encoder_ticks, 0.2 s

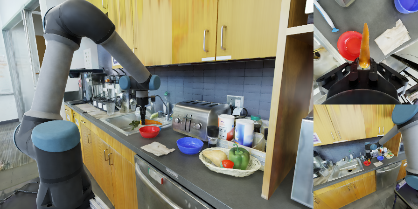R joints -163 -70 107 -127 -90 52, 494 289 118, -1 -1 -100, -58 -81 1, 32. Camera -55 -538 416, 61 77 -19, 78 -63 -2
192,1254,3268,605,1022,2643,32

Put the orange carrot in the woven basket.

190,1218,3267,635,1022,2641,0
